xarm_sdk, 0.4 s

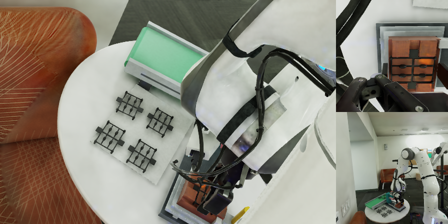R 290 -286 62, -1 0 -100, 77 -63 0, 73. Camera 0 197 702, 52 -50 -69, -30 -86 40
arm.set_servo_cartesian([290.1, -286.1, 61.8, -179.9, 0.3, 50.7])
arm.set_gripper_position(703)

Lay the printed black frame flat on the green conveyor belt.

arm.set_servo_cartesian([290.9, -286.4, 62.2, -180.0, 0.3, 50.7])
arm.set_gripper_position(207)
